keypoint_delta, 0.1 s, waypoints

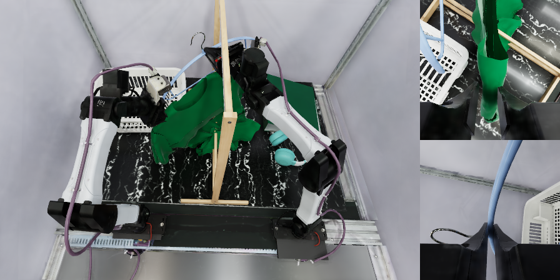R 4 487 611, -50 -3 87, 18 97 14, 7. L -142 604 441, 67 58 47, 57 1 -82, 25. Camera 918, 1 87 50, 100 -2 0

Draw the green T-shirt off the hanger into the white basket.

R526510517494506497492492495 L493503495489500516517500476
